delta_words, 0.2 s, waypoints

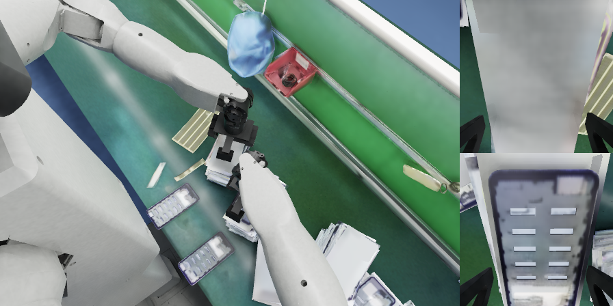R 68 825 265, 10 99 3, -85 7 52, 84. L 5 805 433, -7 100 6, -96 -9 26, 89. Camera 940, 0 90 43, 100 0 0

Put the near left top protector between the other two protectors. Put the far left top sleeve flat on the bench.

R down 8 tipaway 0 close 1 L down 8 tipaway 0 open 1
